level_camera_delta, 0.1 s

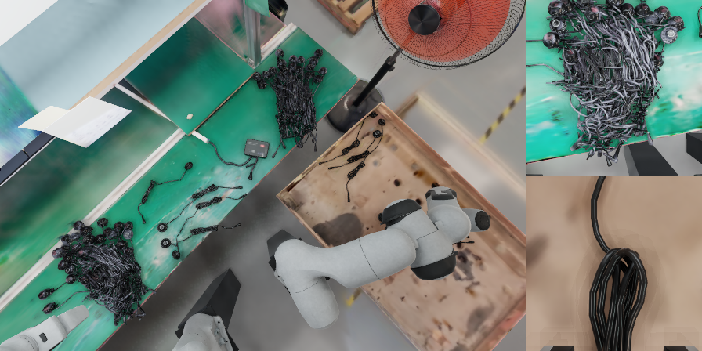R 780 1194 -12, -1 100 1, 4 -1 100, 47. L -562 793 -309, 0 100 5, 81 -3 59, 78. Camera 1246, 0 99 16, 100 0 0

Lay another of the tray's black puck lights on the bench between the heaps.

R504499501498500499501 L500500500500500500500
